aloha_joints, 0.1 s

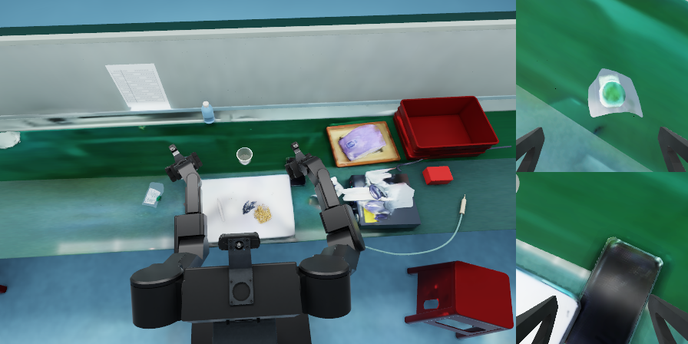R joints -31 25 21 -72 -33 16 63, 557 -232 50, 48 25 -84, 46 -89 -1, 80. L joints 30 3 2 70 -6 29 -61, 579 264 55, 56 29 -78, 51 -86 5, 99. Camera -90 -30 1234, 47 -3 -88, -5 -100 0
[0.524, 0.060, 0.043, 1.218, -0.112, 0.511, -1.061, 0.99, -0.539, 0.430, 0.372, -1.251, -0.579, 0.279, 1.091, 0.80]

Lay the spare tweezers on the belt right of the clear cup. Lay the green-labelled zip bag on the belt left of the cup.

[0.687, 0.064, 0.063, 0.943, -0.117, 0.606, -1.071, 0.99, -0.492, 0.575, 0.327, -1.237, -0.666, 0.416, 1.076, 0.75]
